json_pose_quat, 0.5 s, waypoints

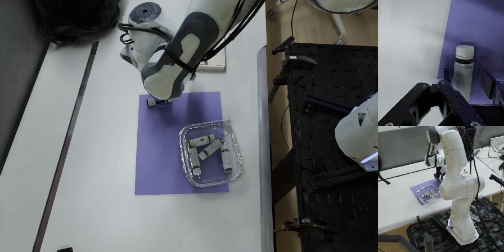R 566 -129 25, 0 0 -100, -28 96 0, 39. Camera 436 378 842, 3 -46 -89, -100 -7 0
{"arm": {"position": [0.566, -0.129, 0.025], "rotation": [0.001, 0.142, -0.990, -0.001], "gripper": 0.039}}

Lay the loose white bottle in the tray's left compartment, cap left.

{"arm": {"position": [0.569, -0.129, 0.021], "rotation": [0.000, 0.139, -0.990, 0.000], "gripper": 0.040}}
